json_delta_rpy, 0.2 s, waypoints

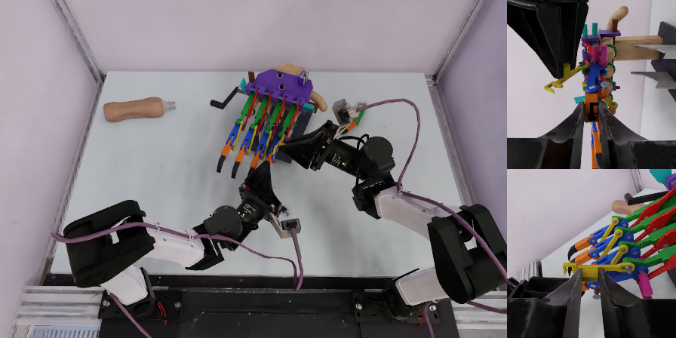R 309 -42 248, 43 89 14, 83 -33 -45, 17. L 268 4 204, 78 -62 7, 7 -2 -100, 13. Camera -174 18 958, 51 2 -86, 2 -100 -1

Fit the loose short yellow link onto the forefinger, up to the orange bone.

{"right": {"position": {"x": -7.8, "y": -6.2, "z": -6.9}, "rotation": {"roll": -3.3, "pitch": -10.0, "yaw": -1.1}, "grip": 0.00}, "left": {"position": {"x": -0.1, "y": -1.0, "z": 1.1}, "rotation": {"roll": 0.7, "pitch": 1.9, "yaw": 0.0}, "grip": 0.00}}
